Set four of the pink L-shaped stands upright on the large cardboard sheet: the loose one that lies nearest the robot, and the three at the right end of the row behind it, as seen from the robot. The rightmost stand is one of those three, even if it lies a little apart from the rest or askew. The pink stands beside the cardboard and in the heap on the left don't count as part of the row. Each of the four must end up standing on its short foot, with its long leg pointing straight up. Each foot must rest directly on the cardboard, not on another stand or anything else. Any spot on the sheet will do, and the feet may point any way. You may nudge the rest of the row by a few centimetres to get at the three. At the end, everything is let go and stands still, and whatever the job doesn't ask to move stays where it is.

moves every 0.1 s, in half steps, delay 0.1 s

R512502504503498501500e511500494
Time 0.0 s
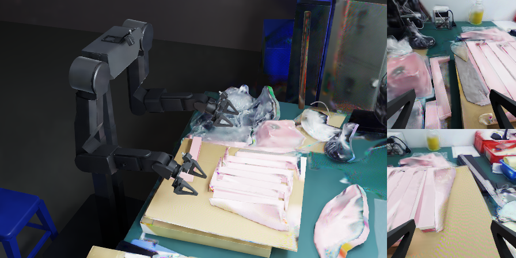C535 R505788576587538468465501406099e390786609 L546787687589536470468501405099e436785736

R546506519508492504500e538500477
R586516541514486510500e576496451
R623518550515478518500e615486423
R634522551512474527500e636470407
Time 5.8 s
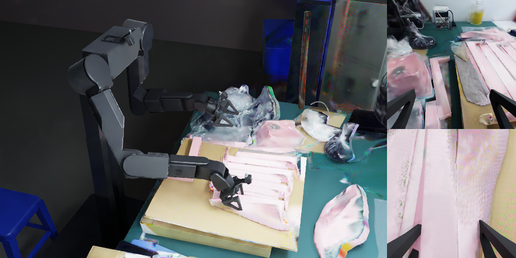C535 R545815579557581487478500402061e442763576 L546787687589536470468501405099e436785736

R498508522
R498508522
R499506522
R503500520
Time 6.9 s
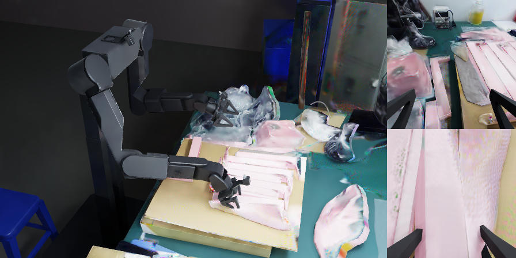C535 R543817580555582487478500402056e441763576 L546787687589536470468501405099e436785736

R503500509
hold
hold
hold
R501500502500500500460
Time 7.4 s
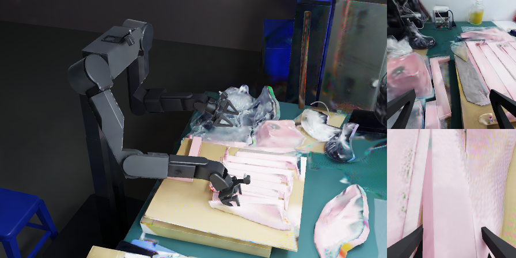C535 R544817581556582488478500402056e441764577 L546787687589536470468501405099e436785736

R500498500500500500460
R500498500500500500460
R500500500500500500463
R499474496501500502463
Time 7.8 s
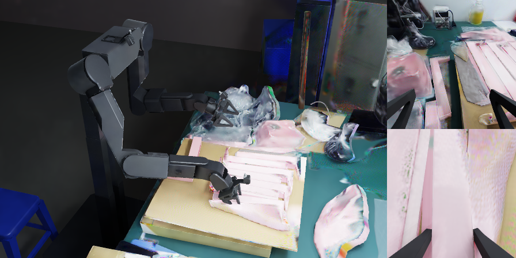C535 R544817582556582488478500402037e441764577 L546787687589536470468501405099e436785736

R498446494501500502463
R504394482494496496490
R506358466486494492490
R514358450469484490490
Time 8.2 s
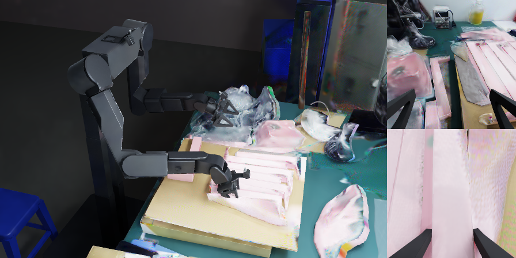C535 R541810584551586490480500402037e441762575 L546787687589536470468501405099e436785736

R525370452456472491490
R521406465449466495490
R515434465445466497490
R511450460445464501490
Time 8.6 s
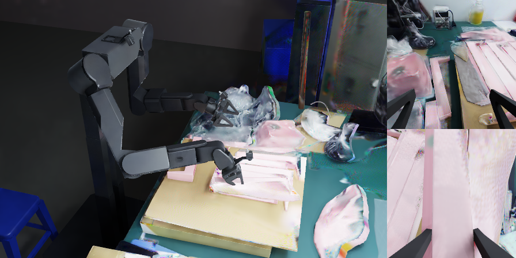C535 R544792578556579476500471404037e443753566 L546787687589536470468501405099e436785736

R513448455445464501490
R515444449447466500490
R515444449448464504490
R512450446449464506490
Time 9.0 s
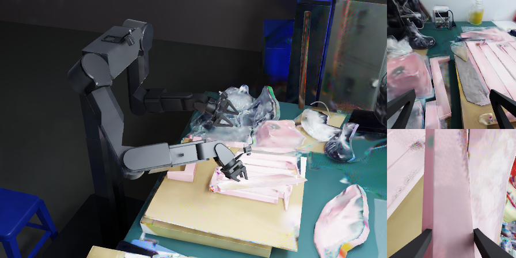C535 R547786574562571465527439426037e445744559 L546787687589536470468501405099e436785736

R513450442449466506490
R511454438448466509490
R514454435450468510490
R514454433450468510490
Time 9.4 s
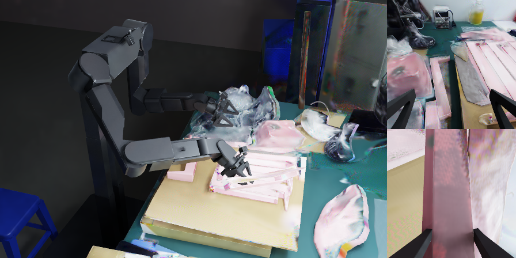C535 R550780570569562462550422463037e448732554 L546787687589536470468501405099e436785736

R513456425448470511490
R508462423449470512490
R508462424451470512490
R508462429451468512490
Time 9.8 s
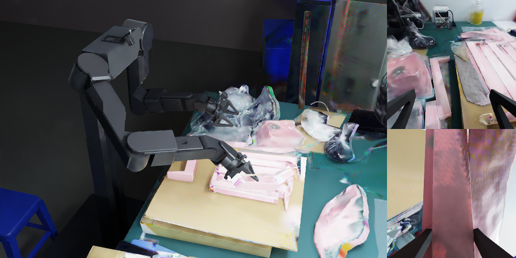C535 R553775563575555463562422508037e451720551 L546787687589536470468501405099e436785736

R508464429451468512490
R506470430454468513490
R504474430454466513490
R502476431452466514490
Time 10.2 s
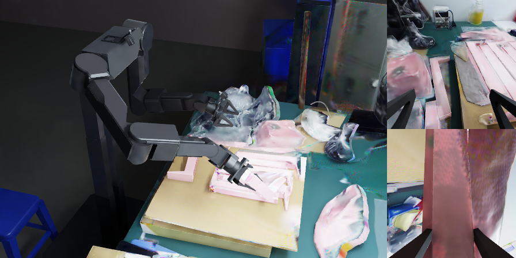C535 R555772557580552470559438551037e453710550 L546787687589536470468501405099e436785736

R502478431454466513490
R502482435456464514490
R502486435456464514490
R501490434456464514490
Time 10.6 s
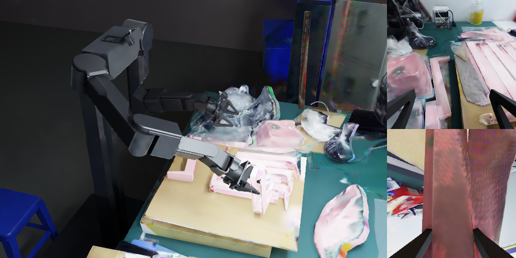C535 R557773553583553482541465584037e456702551 L546787687589536470468501405099e436785736

R502492435456464514490
R504490443464470511490
R509488454470476507490
R512494470482488503490e500512500
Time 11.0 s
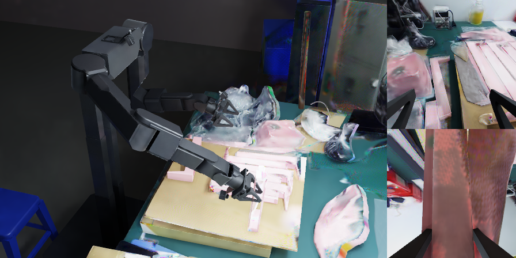C535 R556776546580559491516493598037e457698552 L546787687589536470468501405099e436785736

R513502482491496499490e497524499
R513492489502502493490
R503498486
R507486489
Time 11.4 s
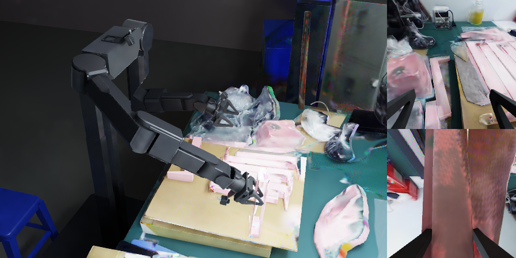C535 R557777544580559491511500599037e458700552 L546787687589536470468501405099e436785736

R507486489
R507486491
R507486491
R504490494
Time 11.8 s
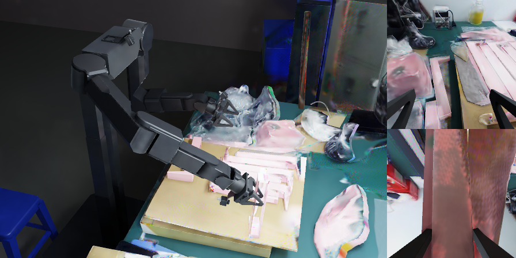C535 R557777543580559491511500599037e458701552 L546787687589536470468501405099e436785736

R503494497
R501496497
R501496497
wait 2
R500502500
R499508498
R499512498
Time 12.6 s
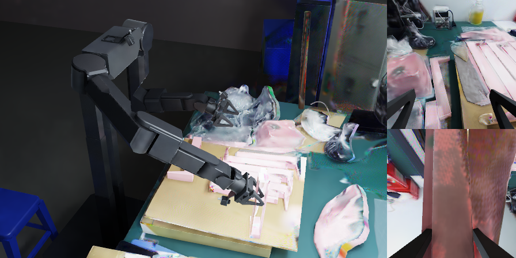C535 R557776543581559491512499599037e458701552 L546787687589536470468501405099e436785736

R500516500
R501516504
R500520506
R501516502e497520499
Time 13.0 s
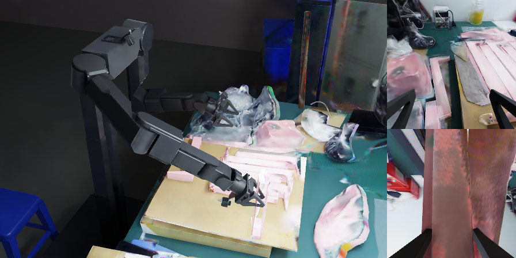C535 R558777542581558490512500599037e458702552 L546787687589536470468501405099e436785736

R500500500
R500500500500500500490
hold
R494508502
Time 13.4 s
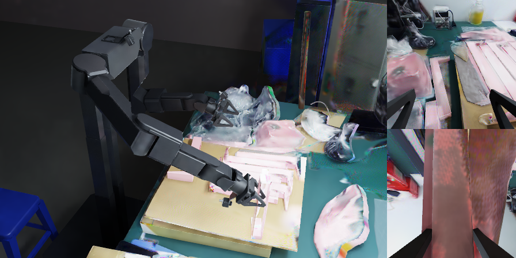C535 R558777542581557490511500599037e458703552 L546787687589536470468501405099e436785736

R494508500501500502529
R494508502501500502529
R496504500500500500527
R496504500500500500508
R497504497
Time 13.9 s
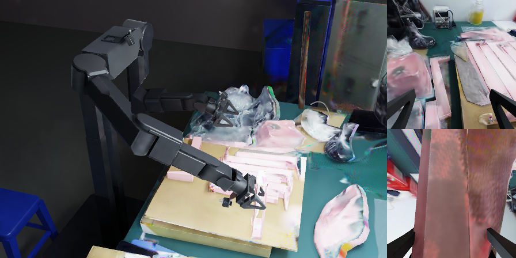C535 R558777542582557490512500599064e457703552 L546787687589536470468501405099e436785736

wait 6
R478486504
R455470506
R422462520514504497500
R410450529525510493500
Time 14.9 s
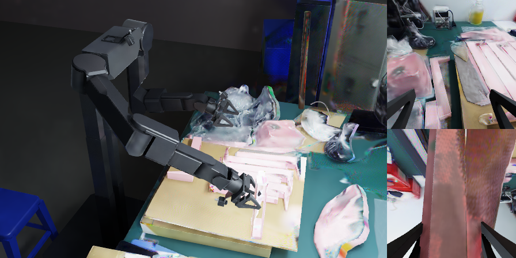C535 R553776542581557488514500599065e453701548 L546787687589536470468501405099e436785736

R418476556543516488500
R437496572552520485500
R454512577554520484500
R451530574555522486500
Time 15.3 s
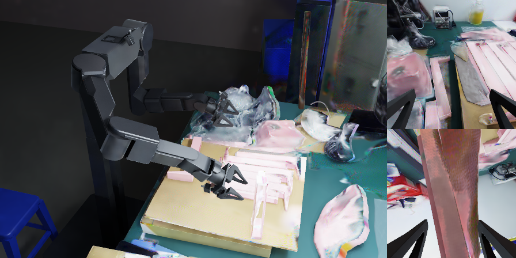C535 R540770549585552490528470591065e438700540 L546787687589536470468501405099e436785736

R454526553553528489500
R459520549552532489500
R468516552550534492500
R470518558554532495500
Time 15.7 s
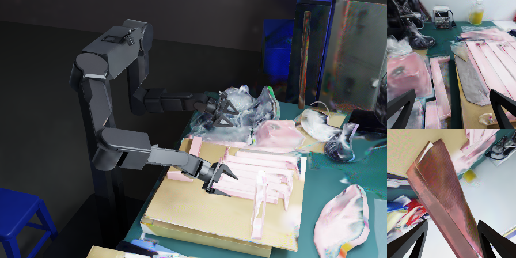C535 R532775559587548488543437564065e431709538 L546787687589536470468501405099e436785736

R476516556550536496500
R479516559551538498500
R487516569551534500500
R492518577552534502500
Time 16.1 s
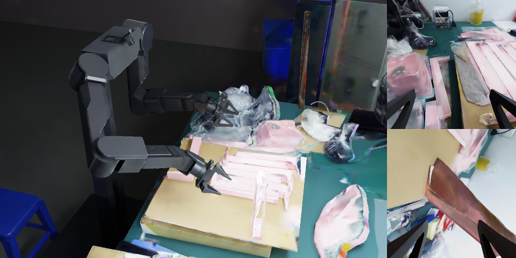C535 R526780566582553479556420521065e428718539 L546787687589536470468501405099e436785736

R495516574551536505500
R496516570550536507500
R499514566550538507500
R498516565550540507500
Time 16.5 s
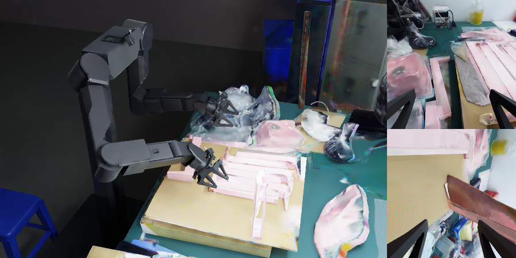C535 R524785576572565476560424474065e430728543 L546787687589536470468501405099e436785736

R498518565547542506500
R497520561545544507500
R498520563547544506500
R498520558546546509500
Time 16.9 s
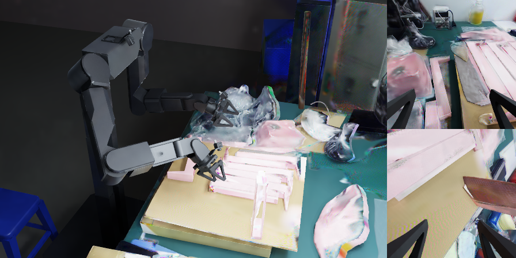C535 R522789585560576476547442433065e432739549 L546787687589536470468501405099e436785736

R498522552542550510500
R503520548541552508500e515566558
R501526549542552510500
R500532540539556513500
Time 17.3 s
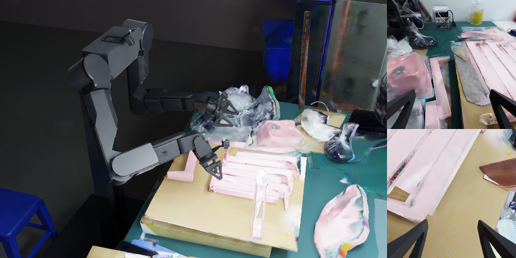C535 R521792594547586481519469407065e435751559 L546787687589536470468501405099e436785736

R501536538537556514500
R502538540539556513500
R499550532530542512500e520524542
R499558522521528509500e514512527
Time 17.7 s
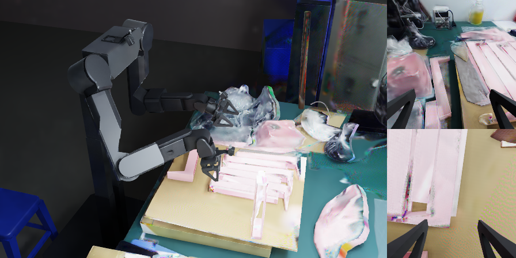C535 R521798601533594489482495402065e438760570 L546787687589536470468501405099e436785736

R499550503504512505500
R500542506
R498526511
R495518510e506500504
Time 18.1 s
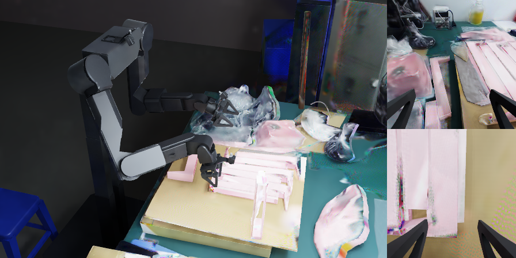C535 R521806602531595490474499404065e439761572 L546787687589536470468501405099e436785736

R500506506e506496500
R501504502
hold
hold
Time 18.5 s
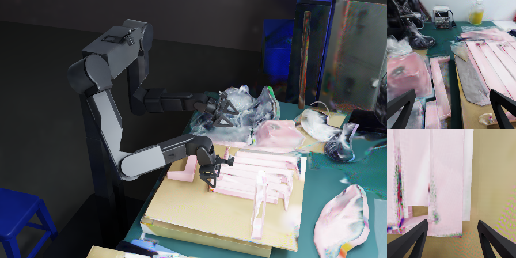C535 R520808603529595492474500404065e439762573 L546787687589536470468501405099e436785736

R508510499
R515518501501502502500
R513524506
R510524511
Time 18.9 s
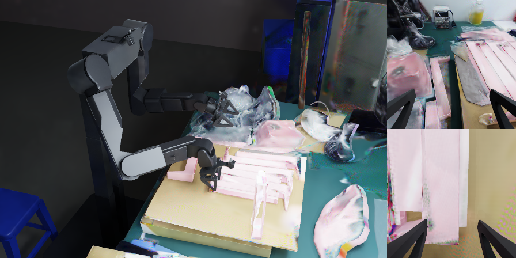C535 R521811602528595491473499404065e439762573 L546787687589536470468501405099e436785736

R503516501502500499492
R497508491503500501492e499490485
R497500491503500501484e502486482
R492502484496500501489
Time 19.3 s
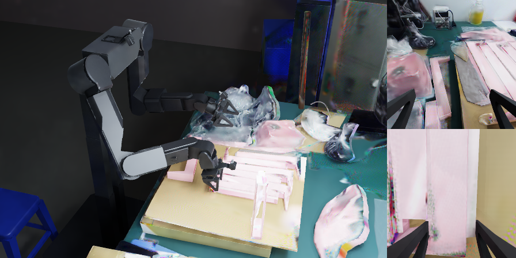C535 R523813603529595493473502404054e440762574 L546787687589536470468501405099e436785736

R502506478498502501494
R514508474
R542516463
R568518460
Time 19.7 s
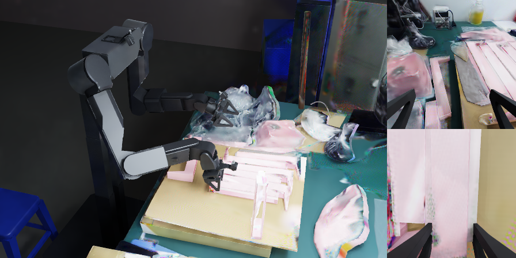C535 R524814601529595493475501403046e443760574 L546787687589536470468501405099e436785736

R591516464
R600514471
R586512472
R565512474500506504500
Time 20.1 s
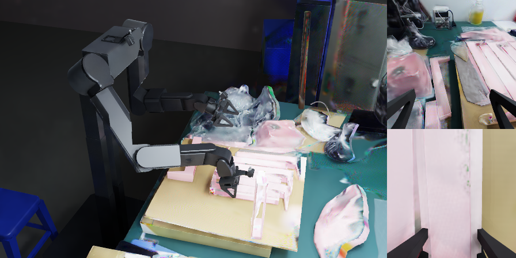C535 R542816595530595492475500403046e454755579 L546787687589536470468501405099e436785736

R538512482
R523508487
R510504492
R503504497
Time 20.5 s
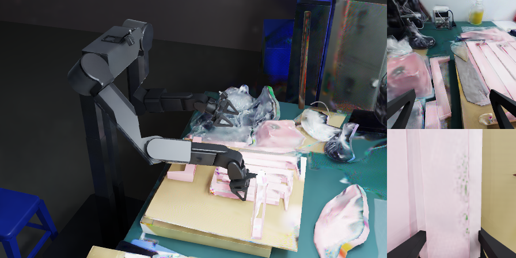C535 R550817592529595492474500403046e463750583 L546787687589536470468501405099e436785736

R499504498
R500504500
R500504500
R500504500
R499504498
R499504498
R499504498500502500460
R500504500500502500460
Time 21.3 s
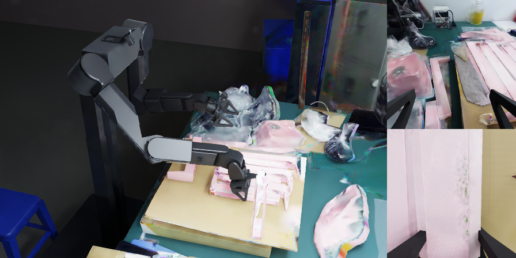C535 R550817592529595492474500404041e463749583 L546787687589536470468501405099e436785736

R497504497501502502464
R497504497501502502464
R497478497500502500464
R499452496
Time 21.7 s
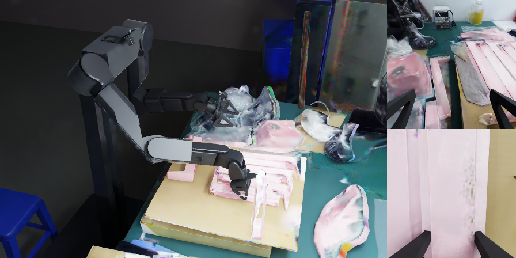C535 R550817592528596492473499404037e463749583 L546787687589536470468501405099e436785736

R501408497498498490490
R505372492494496479490
R501366491491494463490
R494376496487494454490
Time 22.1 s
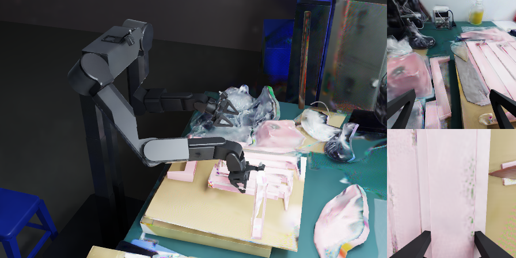C535 R548803589532594488469498405037e459749577 L546787687589536470468501405099e436785736

R484390502488492451490
R472408504488494451490
R470412494488496449490
R473408491487496447490
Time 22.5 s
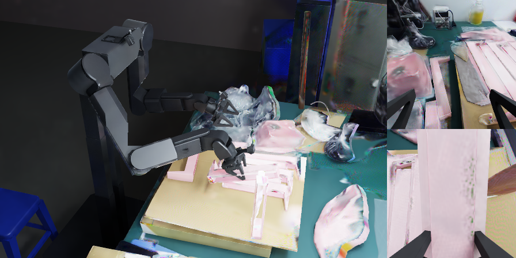C535 R546784587560577479469498405037e448752569 L546787687589536470468501405099e436785736

R471418479484496446490
R468430471484496446490
R462450456485500448490
R464458449485500448490
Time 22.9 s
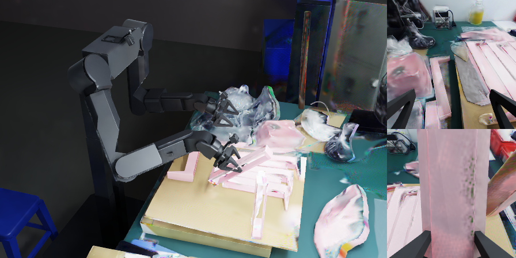C535 R542771581584546472469499405037e434757565 L546787687589536470468501405099e436785736

R465472440486500450490
R464482432486502452490
R464500420486504456490
R468514414485504459490
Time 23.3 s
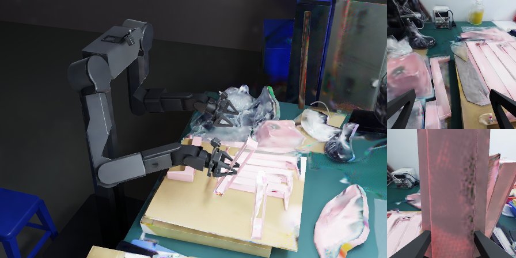C535 R537765571595507470470501405037e420762563 L546787687589536470468501405099e436785736

R469528405485506461490
R472534402486508462490
R483546414488508474490
R494556432493506488490
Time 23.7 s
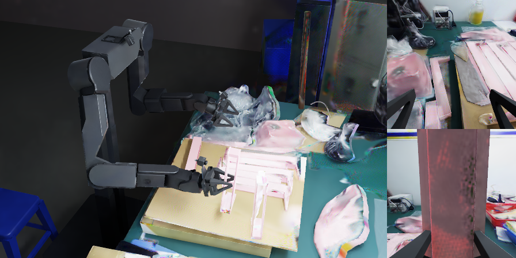C535 R531769556592474470469501405037e413764564 L546787687589536470468501405099e436785736

R505546462498504494490
R516526481
R517502500
R513488506
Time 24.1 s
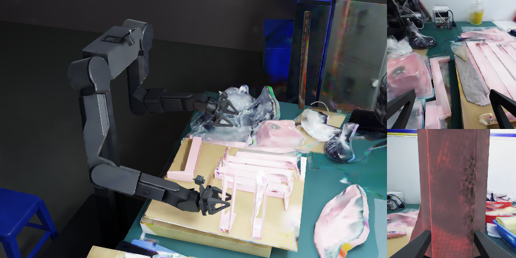C535 R530780548590472468466499406037e415765565 L546787687589536470468501405099e436785736

R509482507
R508480510
R508480510
R507484508
R506490504
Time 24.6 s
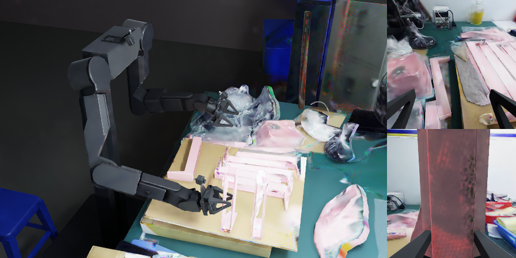C535 R531780548590472468466499406037e416765565 L546787687589536470468501405099e436785736

R504492505
R501494504
R501496502
R501496502
hold
R501496502
hold
